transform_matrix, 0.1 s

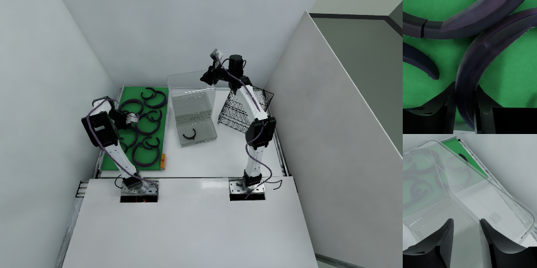R 515 -45 355, 46 86 -19, 88 -48 -3, 28. L 368 449 58, 6 -31 -95, -100 -5 -5, 15. Camera -164 1 964, 47 -4 -88, -2 -100 4
right matrix: 0.115 0.878 0.464 0.515 0.158 -0.477 0.864 -0.045 0.981 -0.026 -0.194 0.355; gripper: 0.028
left matrix: 0.032 -0.998 0.061 0.368 -0.948 -0.049 -0.314 0.449 0.316 -0.047 -0.947 0.058; gripper: 0.015

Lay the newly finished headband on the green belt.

right gripper: 0.027
left matrix: 0.044 -0.999 0.010 0.354 -0.940 -0.045 -0.338 0.447 0.338 0.006 -0.941 0.051; gripper: 0.000
